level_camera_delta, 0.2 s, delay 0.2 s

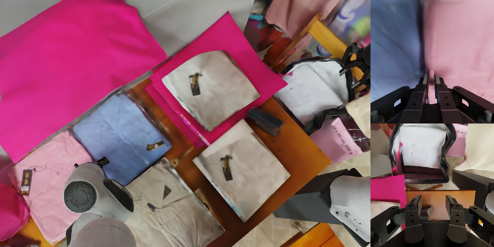R 480 686 359, -1 100 1, 59 1 -80, 40. L -315 895 130, -26 91 33, -78 0 -62, 10. Camera 968, 0 95 30, 100 0 0

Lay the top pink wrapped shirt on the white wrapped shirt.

R500500500500500500501 L506433502500500500491
